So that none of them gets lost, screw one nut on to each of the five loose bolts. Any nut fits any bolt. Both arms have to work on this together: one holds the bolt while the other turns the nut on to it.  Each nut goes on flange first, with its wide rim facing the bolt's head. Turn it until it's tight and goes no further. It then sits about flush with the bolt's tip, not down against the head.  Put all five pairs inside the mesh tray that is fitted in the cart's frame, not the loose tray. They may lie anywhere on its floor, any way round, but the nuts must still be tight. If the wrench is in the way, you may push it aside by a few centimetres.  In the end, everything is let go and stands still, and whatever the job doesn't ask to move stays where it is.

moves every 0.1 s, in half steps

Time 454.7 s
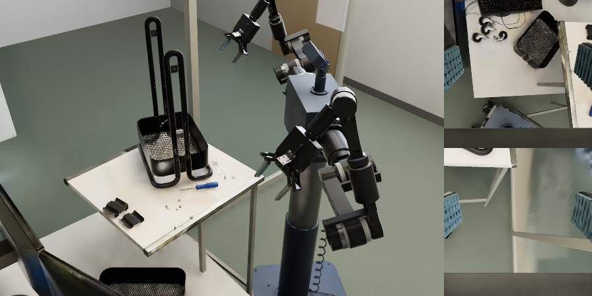C534 R504726767446584497443466575086 L530724520445583493442468575086

L499498503
R503504501 L488488507
R503504501 L479476518499498498500
L471468528
L461464541497498497500
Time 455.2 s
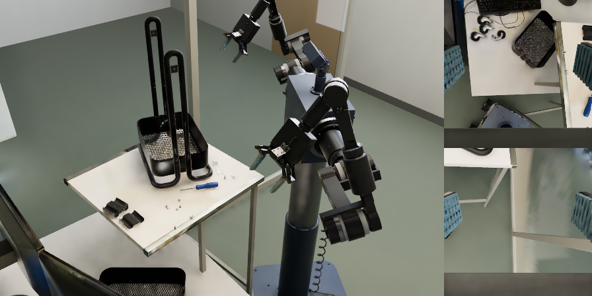C534 R504726767446584497443466575086 L526719525446584492440469574085

L454462555
L448462571497500497500
L444466586498500495500
L441472600498500495500
L442482611498500495500
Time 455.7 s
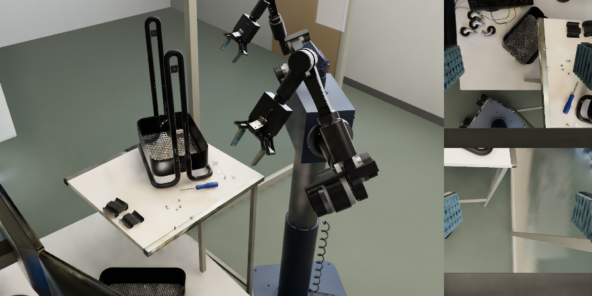C534 R504726767446584497443466575086 L512711547451587490437473573085

L445492623497500493500
L448504630499500492500
L454514629499500494500
L463522625499500494500
L473526617499500494500
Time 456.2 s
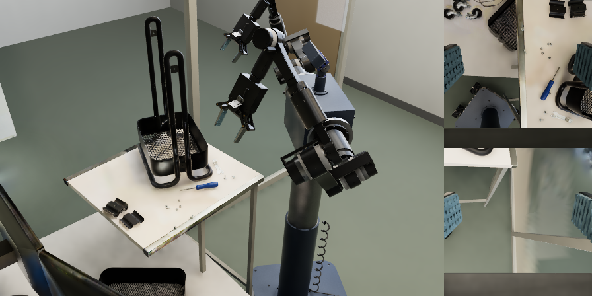C534 R504726767446584497443466575086 L501714580458590489434477572085

L479530606499502494500
L487528584500502496500
L492522560
L494512536
L496502515
